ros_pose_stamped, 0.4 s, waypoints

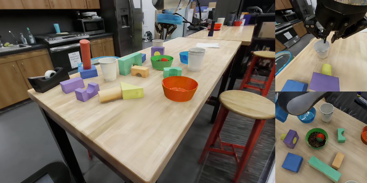R 768 -360 114, 36 -22 -91, -76 -63 -15, 29. Camera 151 420 262, 66 -57 -49, -67 -74 -4
pose: {position: {x: 0.7684, y: -0.3603, z: 0.1145}, orientation: {x: 0.877, y: -0.431, z: 0.214, w: 0.020}}
gripper: {position: 0.0290}

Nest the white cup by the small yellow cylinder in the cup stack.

pose: {position: {x: 0.7659, y: -0.3624, z: 0.0893}, orientation: {x: 0.877, y: -0.429, z: 0.216, w: 0.020}}
gripper: {position: 0.0282}
